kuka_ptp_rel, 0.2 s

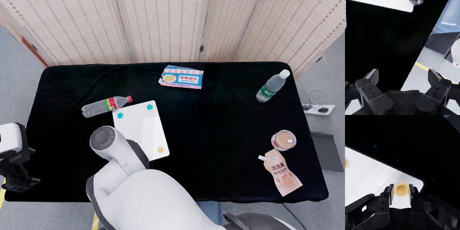R joints 52 25 -1 -122 2 148 139, 364 196 61, 0 1 -100, -71 70 1, 27. L joints 18 -41 10 -153 7 111 37, 284 409 308, -3 -2 -100, -86 -51 3, 85. Camera 245 -6 859, 39 4 -92, 8 -100 -1

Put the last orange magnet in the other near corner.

R: PTP_REL {A1 0.20, A2 0.99, A3 0.02, A4 0.95, A5 0.03, A6 0.03, A7 0.20}
R: GRIP(0.0)
